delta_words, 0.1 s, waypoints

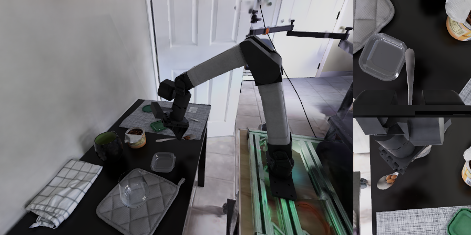R -12 471 580, -34 93 -15, -32 4 95, 6. Camera 544, -3 54 84, 100 5 0

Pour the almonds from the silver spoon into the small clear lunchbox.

R left 5 up 6 away 4 tipaway 1 tipleft 2 close 6
